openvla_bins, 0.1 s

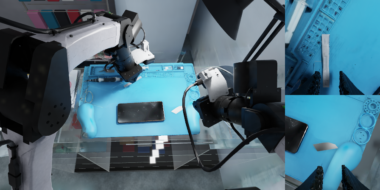R 166 26 500, -27 -5 96, 89 -39 23, 24. L -40 -62 628, 15 42 90, 57 70 -42, 25. Camera 561, 2 -48 -87

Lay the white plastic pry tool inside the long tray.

128 128 128 128 128 128 61 128 128 128 127 128 128 65
